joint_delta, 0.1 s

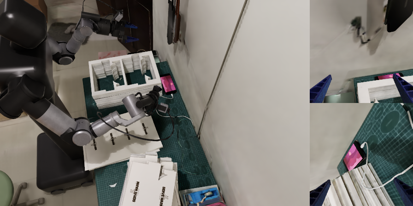R joints -39 -27 4 -78 -55 61 -37, 572 -141 122, 62 46 -64, -44 -47 -76, 103. L joints -23 12 11 -128 17 69 91, 537 212 310, 95 -16 -27, -16 -99 1, 103. Camera 366 -827 1201, 14 52 -84, 96 -26 0

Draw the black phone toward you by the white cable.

R499548506542519467530500
